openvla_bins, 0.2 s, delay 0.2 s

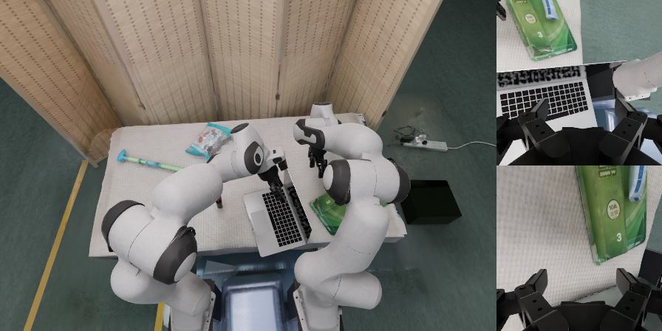R 315 27 1305, 6 84 54, 24 52 -82, 85. L 131 107 1090, 49 70 52, 3 58 -81, 85. Camera 1254, -2 -52 -85

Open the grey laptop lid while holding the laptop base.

done
